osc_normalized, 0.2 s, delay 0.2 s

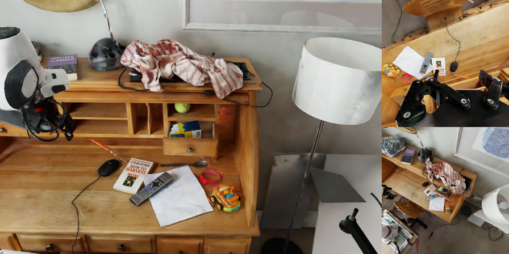R 418 69 413, 26 -1 -97, 24 97 6, 88. Camera -282 -397 983, 81 9 -58, 12 -99 1

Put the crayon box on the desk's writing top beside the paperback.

[0.235, -0.290, -0.078, -0.160, -0.078, -0.170, -1.00]
